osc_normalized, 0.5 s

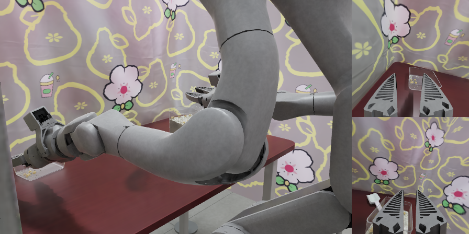R 463 -243 186, 97 -23 -5, -21 -94 28, 41. L 534 371 93, 93 5 -38, 13 -97 20, 89. Camera -353 692 438, 67 -69 -27, -72 -70 0

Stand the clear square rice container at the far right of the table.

[-0.165, -0.049, -0.101, 0.351, 0.340, -0.051, 0.33, 0.002, -0.005, 0.006, -0.001, -0.001, -0.005, -0.50]
